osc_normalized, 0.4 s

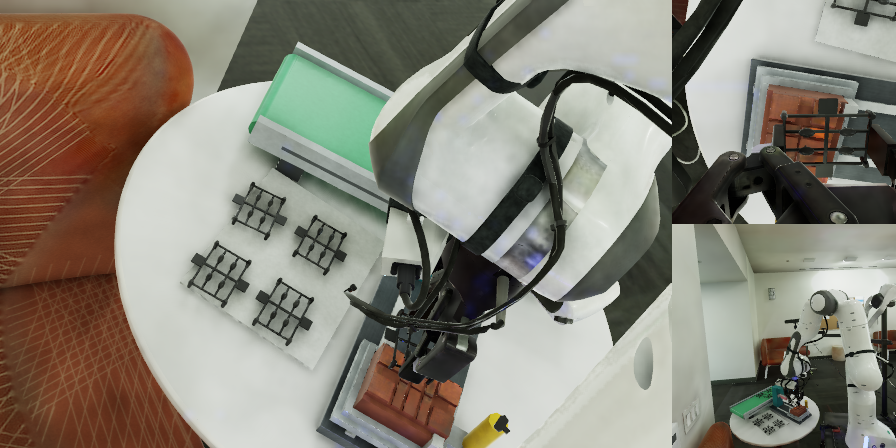R 316 -275 100, -1 0 -100, 87 -50 0, 62. Camera 0 197 702, 52 -50 -69, -30 -86 40

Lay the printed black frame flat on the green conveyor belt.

[0.298, 0.041, 0.084, -0.001, 0.002, 0.314, 0.51]
